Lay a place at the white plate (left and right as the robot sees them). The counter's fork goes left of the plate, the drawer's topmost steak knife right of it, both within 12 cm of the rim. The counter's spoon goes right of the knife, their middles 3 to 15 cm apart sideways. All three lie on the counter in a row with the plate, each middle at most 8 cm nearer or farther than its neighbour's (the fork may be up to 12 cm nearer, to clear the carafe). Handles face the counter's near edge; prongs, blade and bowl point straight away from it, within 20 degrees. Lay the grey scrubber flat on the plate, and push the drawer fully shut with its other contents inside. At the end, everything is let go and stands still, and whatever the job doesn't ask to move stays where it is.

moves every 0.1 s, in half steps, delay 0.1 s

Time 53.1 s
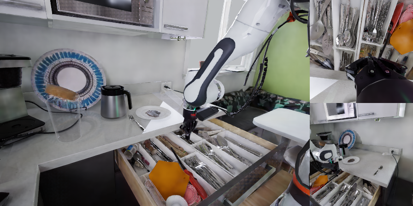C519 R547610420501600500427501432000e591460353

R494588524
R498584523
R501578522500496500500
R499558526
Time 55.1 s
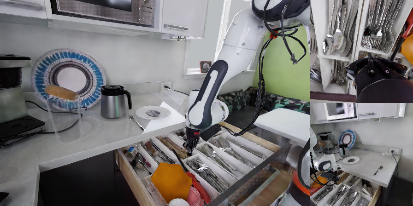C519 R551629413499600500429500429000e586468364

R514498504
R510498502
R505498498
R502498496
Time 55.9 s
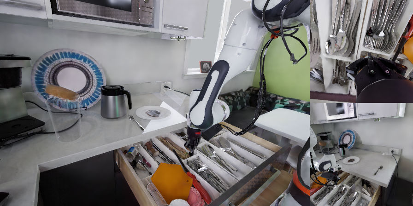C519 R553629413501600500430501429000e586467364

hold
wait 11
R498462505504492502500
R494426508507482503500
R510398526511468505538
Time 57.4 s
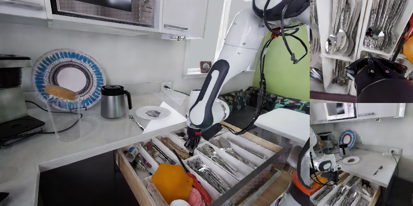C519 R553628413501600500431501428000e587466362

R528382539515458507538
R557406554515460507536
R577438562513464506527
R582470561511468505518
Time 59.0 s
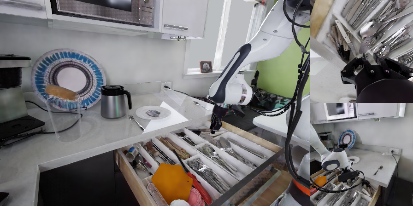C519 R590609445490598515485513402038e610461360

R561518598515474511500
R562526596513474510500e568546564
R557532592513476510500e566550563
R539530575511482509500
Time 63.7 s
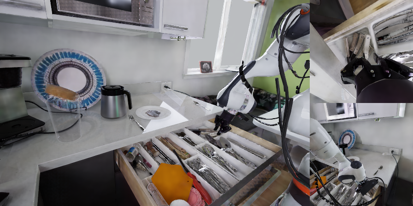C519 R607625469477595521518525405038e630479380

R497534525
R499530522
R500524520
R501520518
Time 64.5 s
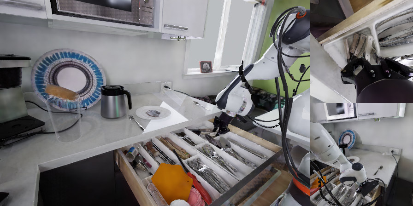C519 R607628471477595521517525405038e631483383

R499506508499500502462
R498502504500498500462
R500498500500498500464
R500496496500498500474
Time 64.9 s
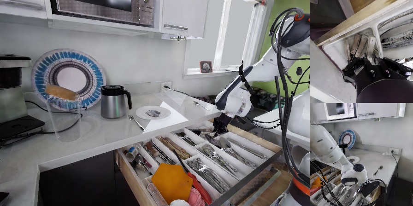C519 R607630472476595521516525405024e631485384

R500496496500500500478
R500496496500500500478
R500496496500500500478
R500496496
R500496496
R500496496
R500496496
R501470494
R501446494
R508420482
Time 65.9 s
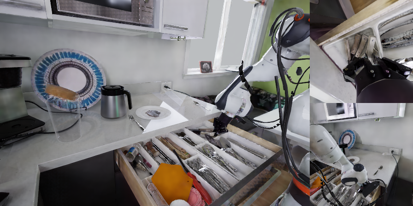C519 R607630473477595522516526405021e631484384

R513404466
R525392445492502503490
R534386430489504504490
R527370435482506510490
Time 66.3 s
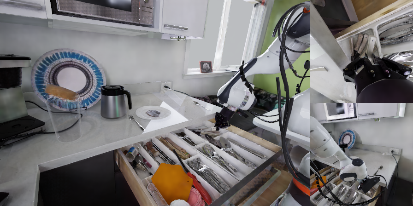C519 R608618472477595522516526405021e630476377

R516354446477506512490
R498342466474506514490
R482336481473508516490
R478378495481506513490
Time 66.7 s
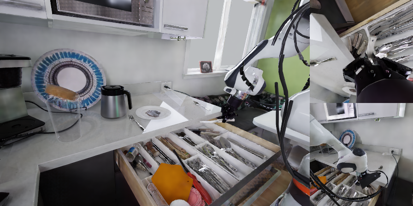C519 R612596465473596511512514402021e627465364

R480424500489506510490
R487468500494504508490
R489492499496504509490
R491498500496502509490
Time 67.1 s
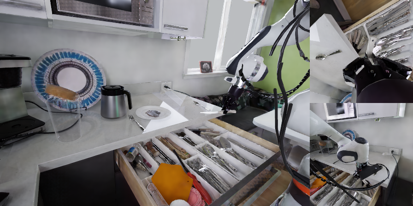C519 R610587465472596508511511401021e624462359

R492496503498502510490
R493496506499502508490
R494496508
R496496509
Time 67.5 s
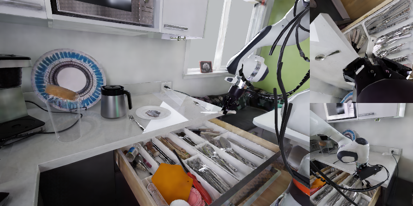C519 R610587464470595507509510401021e624462359

R497498507
R498498504
hold
hold
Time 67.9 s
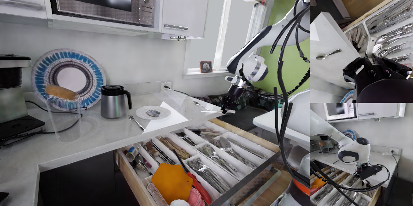C519 R609587465468595507509510401021e625462359

hold
hold
R473496507498510499490
R444490516496522500490
R436488519496526500490
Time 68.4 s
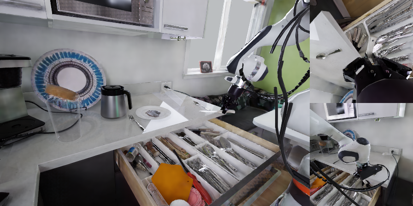C519 R608586465468594507508510401021e624462360

R420488525496532498490
R415490532496536498490
R414492534497538497490
R411494536497540497490
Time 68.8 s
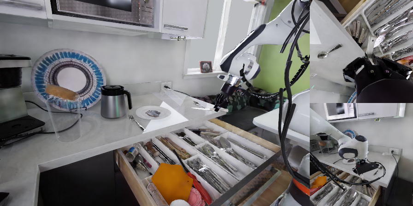C519 R596584468467594507495506400021e622462361

R412498539497542497490
R416502539497540497490
R419508542498540495490
R421512543498540495490
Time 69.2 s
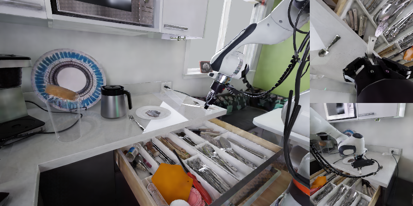C519 R582582471467594510477502403021e618463363

R423514544498540495490
R420514545498540495490
R418512546498540495490
R418512546498540495490
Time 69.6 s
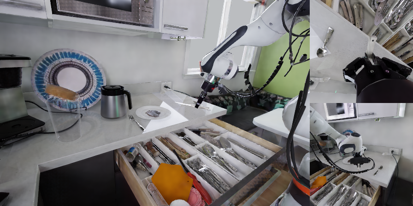C519 R569583475469594512460499408021e614465366

R415512547498540495490
R415512547498540495490
R415512547500540496490
R414518549500542496490
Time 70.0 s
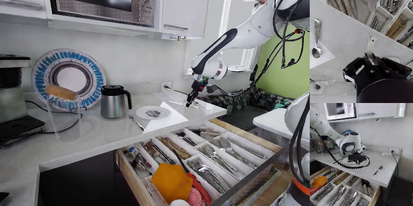C519 R556583479472595514444495418021e609468371

R419524547500540496490
R427528544500538496490
R450524537502528495490
R467532533504524495490
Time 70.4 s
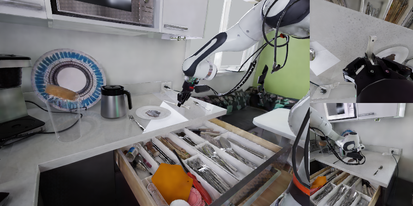C519 R543586483474596515429492430021e603472375

R480536528504522495490
R486538526504520495490
R486536522504518495490
R485532519505514494490
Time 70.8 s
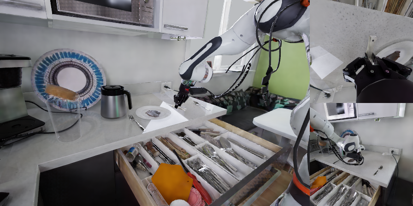C519 R541590484476596515423491436021e600475378

R485528519507512494490
R485524518507512494490
R485522518507512494490
R487522518507512494490
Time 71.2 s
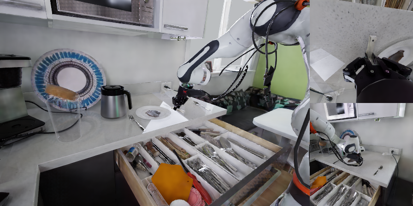C519 R539593485476596516420490441021e599477380

R488518517507508494490
R491514516507506494490
R493508515507504494490
R495506515509504495490
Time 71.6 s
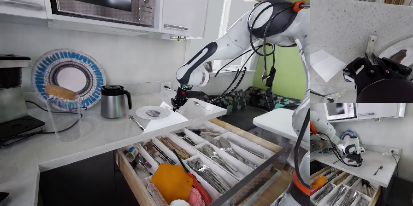C519 R538595485477596516418490443021e598478381

R496504514509504495490
R495506511509502495490
R494506508506502496490
R494506504
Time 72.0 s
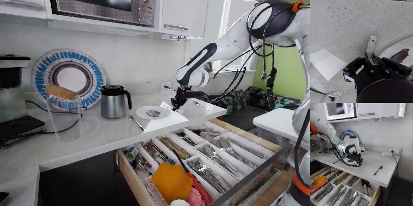C519 R538595487478596518418492444021e597478381

R499502502
hold
R504498502
R504498500
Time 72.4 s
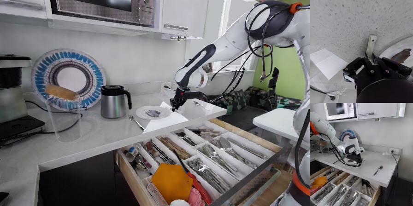C519 R538596487479596520417494444021e596479381

hold
hold
hold
R501498498500500500519
R501498498500500500519
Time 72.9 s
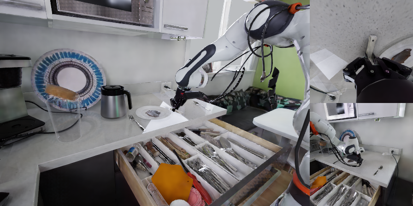C519 R538596487479596520417494444021e596479381

R501498498500500500519
R501498498500500500512
hold
hold
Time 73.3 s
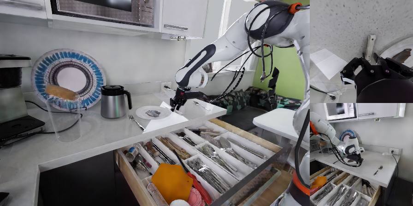C519 R538596487479596520417494444040e596478381

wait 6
R517462492497502497500
R530426487496504494500
R557424500494504493500
R579436510491506491500
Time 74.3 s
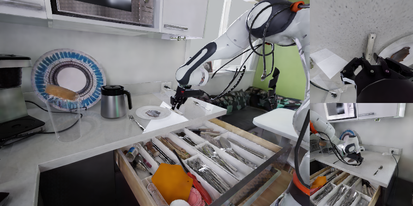C519 R539591488480596520417494445039e597477380

R594458521491506491500
R572484520492504494500
R568498529492500494500
R566506534492498494500
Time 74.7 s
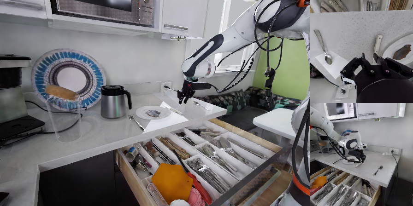C519 R552583491484597520414496449039e600473377

R572508544492498494500
R560510543494498495500
R563514546493498497500
R564516549493498497500
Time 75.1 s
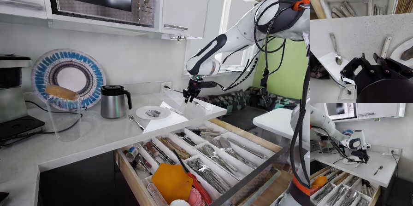C519 R563582495487598518413498451039e603474378

R572516555491498496500
R559516549493496497500
R560516552493496497500
R562516552494496495500
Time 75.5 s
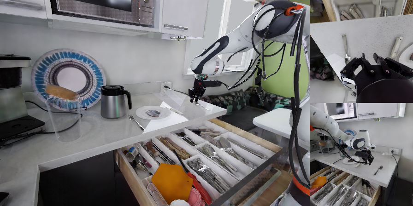C519 R573583501490598517412499453039e605477381

R567516555494498495500
R557514548493496497500
R552516546493496497500
R543516541493496497500
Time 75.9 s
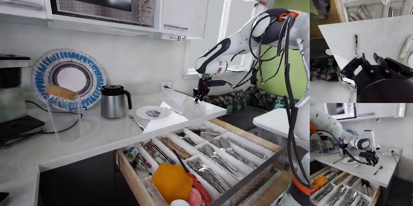C519 R584583507492599515411500454039e607481385

R535514538495496498500
R529514533494496499500
R524514529494496499500
R520514524496494500500
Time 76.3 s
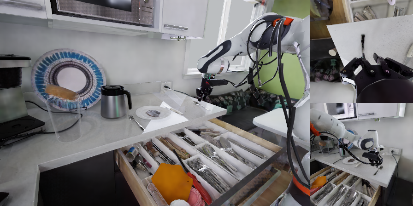C519 R590583511494599514411501455039e609484388

R516514523496494500500
R513514519496494500500
R512514517495494498500
R512512517495494498500
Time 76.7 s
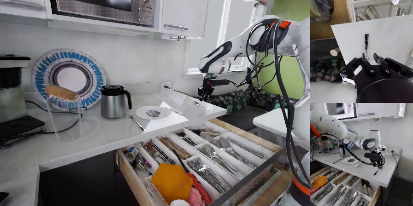C519 R593584513494599514410501456039e610487389

R509512515496494500500
R503512512496494500500
R500514509496494500500
R497514507496494500500
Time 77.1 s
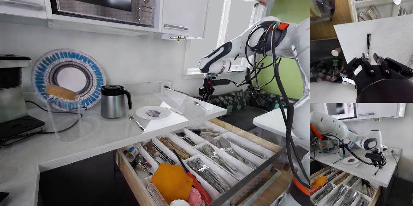C519 R595584515495599514410501456039e610488390

R495512506496494500500
R495512506496494500500
R495510506497494501500
R493508506
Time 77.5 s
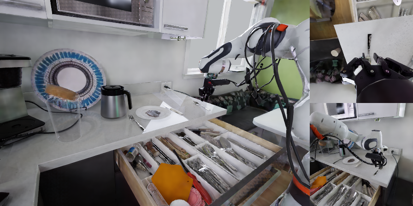C519 R596584515495599512411501455039e610489391

R494506504
R493500501
R494498499
R496496498
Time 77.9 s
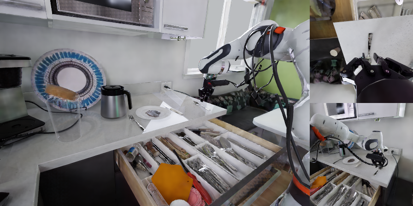C519 R595586516495599512412501453039e610491392

R499496497
R500498496
R500498496
R500498496
R500498496
R500498496
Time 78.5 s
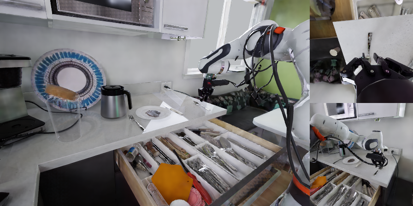C519 R595585516494599512412501453039e610491392

R500498496
R500498496
R500498496
R500498496
R500498496
R500500496
R502500496
R502500496
R502500496
hold
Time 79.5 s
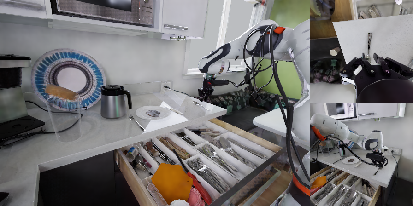C519 R595585516494599512412500453039e610491392

hold
hold
hold
hold
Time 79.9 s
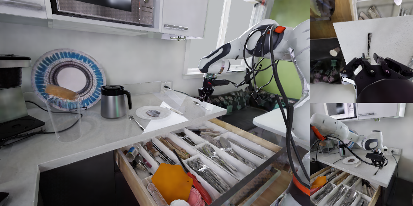C519 R595585515494599511412500453039e610490392

hold
R495526498498498499500
R492552494496496498500
R490560498
R491558505
R495548515
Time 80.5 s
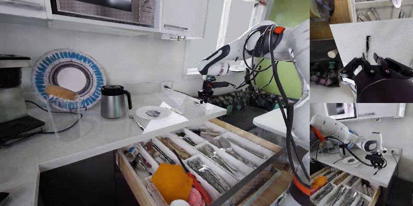C519 R594590513494599508412499452039e609491392

R497538521
R499528522
R498520523
R498514523
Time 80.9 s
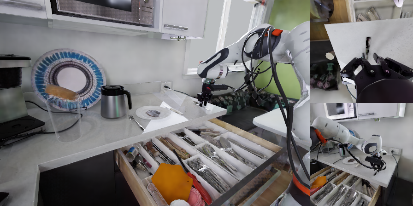C519 R594594512494600507412499452039e609493393

R498512523
R498512523
R498512523
R500512520505500498460
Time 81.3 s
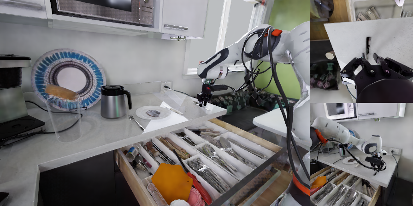C519 R593595513494600508412499452039e609493393

R501508516503500499460
R500504513501500498462
R502500510501500498472
R502498505501500498481
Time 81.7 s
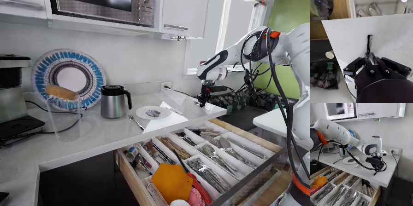C519 R593596515494599510412500452014e609495394

R504498500499500497490
R503498497499500497491
R502498496498500499491
R502498496
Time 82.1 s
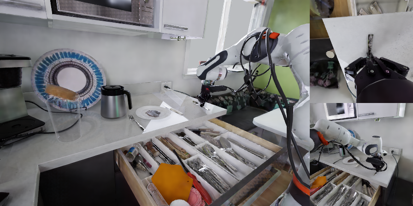C519 R593596515495599510413500452009e609495395

R500498496
R501498494
R501500494
R500484496
R502470496
R501438498
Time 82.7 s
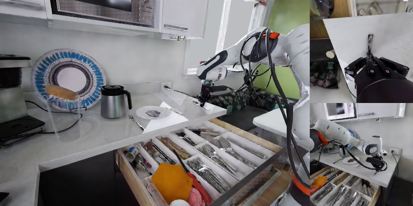C519 R593596515495599510413500451009e609495394

R500412496
R499424493
R498444490
R496472489
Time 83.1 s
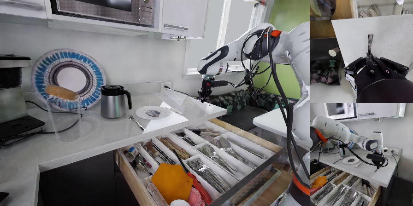C519 R594586516495599510413501451009e609493393

R496492489
R496500489
R495500491
R495500491
R495500491
R495500491
R497498492
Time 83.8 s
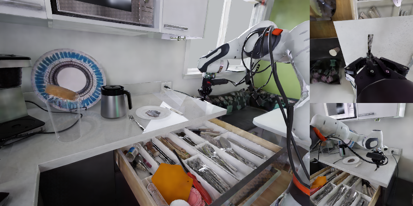C519 R594585516495599510413501451009e609492393

R498496495
R500494496
R499494497
hold
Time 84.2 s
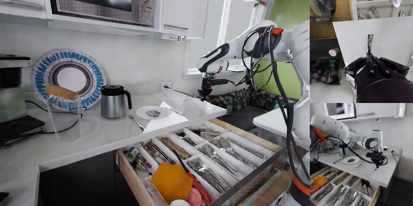C519 R594585515495599509413500451009e609492392

hold
hold
R500502504
R500502504
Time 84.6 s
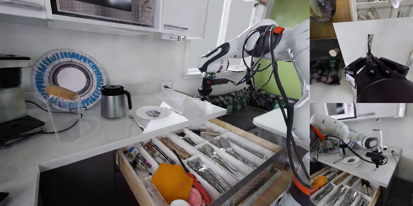C519 R594584514495599509412500452009e609491392

R500502504
R498502504
R498502504
R498502504
R498502504
hold
